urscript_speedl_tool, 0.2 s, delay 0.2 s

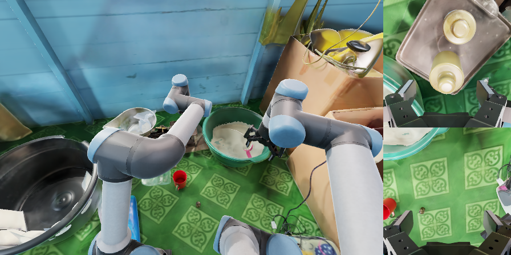R 271 568 381, -3 100 -4, 76 -1 -65, 85. L -16 764 770, 13 98 12, -70 0 71, 72. Camera 1008, 1 75 66, 100 -1 0

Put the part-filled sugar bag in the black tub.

speedl(in_tool([0.000, 0.000, 0.000, 0.00, 0.00, 0.00]), a=5) # right
rq_move(0) # right
speedl(in_tool([0.000, 0.003, -0.054, 0.00, 0.00, 0.00]), a=5) # left
rq_move(38) # left
